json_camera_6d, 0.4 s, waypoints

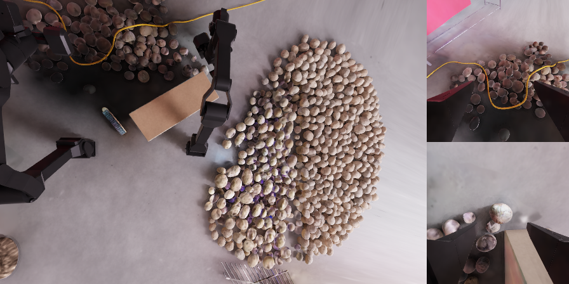R -28 -340 775, -24 -1 97, 50 86 13, 71. L -470 -310 472, -14 -78 61, 97 1 23, 86. Camera 861, 23 5 -97
{"right": {"position": [-0.028, -0.340, 0.775], "rotation": [0.833, -0.515, 0.203, 0.498, 0.857, 0.133], "gripper": 0.071}, "left": {"position": [-0.470, -0.310, 0.472], "rotation": [0.186, -0.622, -0.760, 0.973, 0.009, 0.231], "gripper": 0.086}}

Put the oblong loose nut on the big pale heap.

{"right": {"position": [-0.035, -0.343, 0.802], "rotation": [0.833, -0.515, 0.205, 0.498, 0.857, 0.131], "gripper": 0.071}, "left": {"position": [-0.470, -0.310, 0.472], "rotation": [0.187, -0.622, -0.761, 0.973, 0.010, 0.231], "gripper": 0.086}}
